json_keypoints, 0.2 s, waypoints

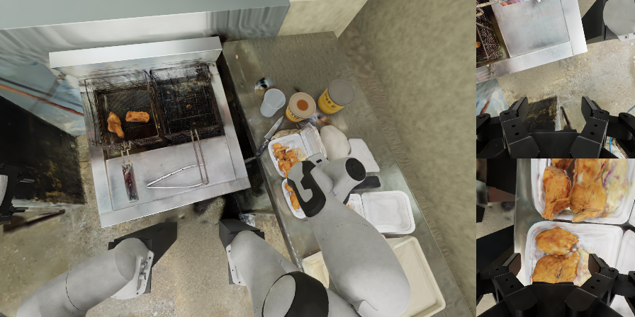R 270 -482 136, 0 0 -100, 37 -93 0, 85. L 241 426 321, 1 1 -100, -100 4 -1, 66. Camera 186 -65 965, 22 -16 -96, -5 -99 15
{"right": {"points": [269.7, -482.2, 256.1, 250.4, -433.0, 136.2, 289.1, -530.5, 135.9]}, "left": {"points": [239.6, 425.1, 440.8, 197.7, 427.8, 320.4, 284.0, 424.4, 321.3]}}

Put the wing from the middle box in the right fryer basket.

{"right": {"points": [269.8, -482.3, 256.1, 250.5, -433.2, 136.2, 289.3, -530.7, 136.0]}, "left": {"points": [237.4, 428.7, 445.6, 193.7, 429.9, 325.8, 280.1, 426.5, 325.5]}}
